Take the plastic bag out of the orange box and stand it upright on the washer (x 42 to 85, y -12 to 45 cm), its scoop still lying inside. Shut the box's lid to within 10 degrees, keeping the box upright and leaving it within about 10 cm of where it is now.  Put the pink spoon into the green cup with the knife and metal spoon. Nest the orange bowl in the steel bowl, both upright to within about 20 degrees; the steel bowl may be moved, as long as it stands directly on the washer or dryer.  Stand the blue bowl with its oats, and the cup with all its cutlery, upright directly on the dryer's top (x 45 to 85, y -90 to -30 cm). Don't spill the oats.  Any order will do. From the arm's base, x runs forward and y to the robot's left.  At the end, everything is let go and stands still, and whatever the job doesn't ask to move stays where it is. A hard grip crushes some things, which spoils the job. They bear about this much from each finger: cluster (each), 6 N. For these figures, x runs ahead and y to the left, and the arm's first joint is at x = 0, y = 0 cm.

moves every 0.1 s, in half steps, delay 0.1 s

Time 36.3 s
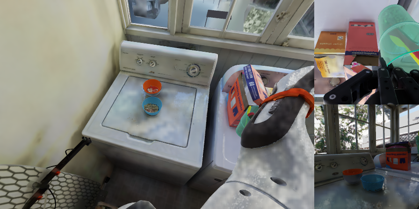C555 R606621321504589546401496517005e499565231

R700518435503532502495
R698532431503542502495
R696544427503550502495
R692558425503562502495
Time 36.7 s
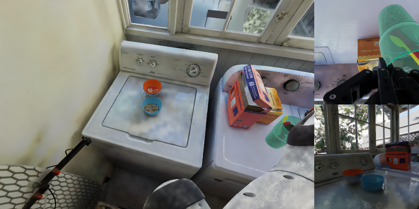C555 R634623308513589544406496535005e513572238

R692568422504572501495
R688580420506580499495
R685588418507586497495
R671586421507584497495
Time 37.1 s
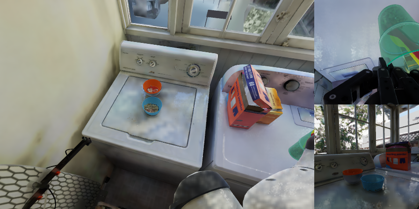C555 R660634294526590536425496566005e526581242

R660582423507580497495
R640572432505568496495
R627564437505560496495
R601562451504546493495
